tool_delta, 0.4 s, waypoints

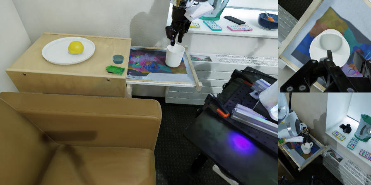R 200 373 706, 9 100 2, -81 9 -58, 45. Camera 490, 4 72 69, 100 -6 0

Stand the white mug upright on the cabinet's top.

R485516533500498500501
